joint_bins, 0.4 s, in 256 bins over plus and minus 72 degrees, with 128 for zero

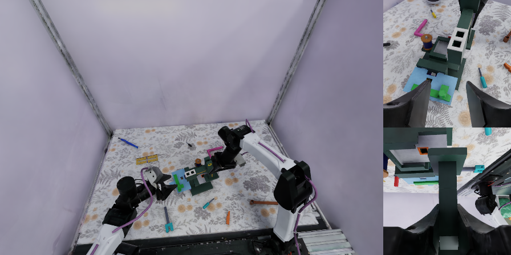R joints 24 107 99 -79 -25 101, 295 -60 178, -13 41 -90, -97 -25 2, 20. L joints -17 47 28 8 42 6, 242 121 215, 51 -85 -14, -85 -52 1, 47. Camera -95 53 879, 70 -5 -72, -9 -100 -2

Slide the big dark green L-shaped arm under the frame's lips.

129 129 125 133 128 128 0 128 128 128 128 127 128 138
